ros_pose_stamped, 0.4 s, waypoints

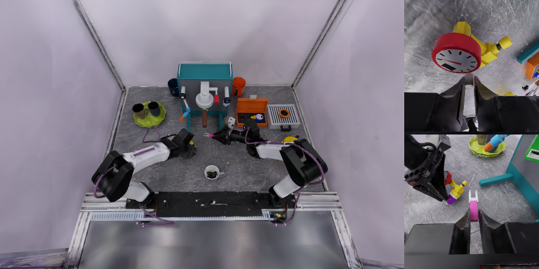R 295 -24 122, 30 94 -17, 95 -30 3, 13. L 240 86 52, 43 -18 -88, 75 -47 46, 13. Camera -171 29 951, 50 1 -87, 0 -100 -1
right_pose: {position: {x: 0.2954, y: -0.0243, z: 0.1220}, orientation: {x: -0.610, y: -0.460, z: -0.528, w: 0.371}}
right_gripper: {position: 0.0132}
left_pose: {position: {x: 0.2395, y: 0.0857, z: 0.0522}, orientation: {x: 0.845, y: 0.477, z: 0.147, w: 0.191}}
left_gripper: {position: 0.0131}

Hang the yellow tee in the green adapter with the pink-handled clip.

right_pose: {position: {x: 0.3301, y: -0.0407, z: 0.1639}, orientation: {x: -0.685, y: -0.351, z: -0.577, w: 0.273}}
right_gripper: {position: 0.0000}
left_pose: {position: {x: 0.3273, y: 0.0503, z: 0.0773}, orientation: {x: 0.801, y: 0.327, z: 0.416, w: 0.281}}
left_gripper: {position: 0.0000}
